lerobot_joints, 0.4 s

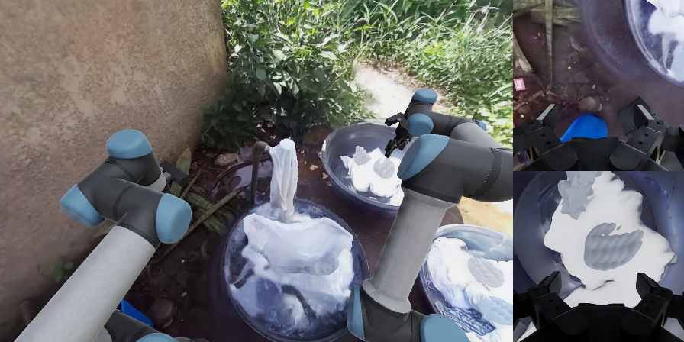R joints -208 -50 70 -110 -90 -56, 716 -567 235, 0 1 -100, 46 -89 -1, 85. L joints -204 -116 117 -89 -91 17, 322 331 417, -4 0 -100, -66 -75 2, 85. Camera -46 80 1026, 66 -1 -75, -5 -100 -3
{"right_j1.pos": -208.3, "right_j2.pos": -50.1, "right_j3.pos": 70.0, "right_j4.pos": -109.7, "right_j5.pos": -89.8, "right_j6.pos": -55.6, "right_grip.pos": 100, "left_j1.pos": -204.3, "left_j2.pos": -116.3, "left_j3.pos": 117.1, "left_j4.pos": -89.0, "left_j5.pos": -91.1, "left_j6.pos": 16.7, "left_grip.pos": 100}

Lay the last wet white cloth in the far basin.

{"right_j1.pos": -208.1, "right_j2.pos": -50.4, "right_j3.pos": 70.0, "right_j4.pos": -109.8, "right_j5.pos": -89.7, "right_j6.pos": -55.6, "right_grip.pos": 100, "left_j1.pos": -204.3, "left_j2.pos": -116.3, "left_j3.pos": 117.1, "left_j4.pos": -89.0, "left_j5.pos": -91.1, "left_j6.pos": 16.7, "left_grip.pos": 100}
